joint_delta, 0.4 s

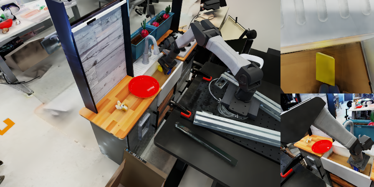R joints -31 173 120 -16 -9 -20, 462 -262 32, 39 -6 -92, -16 -99 -1, 56. Camera 90 680 880, 37 -57 -74, -84 -54 0

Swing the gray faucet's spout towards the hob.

R487371461416493491499
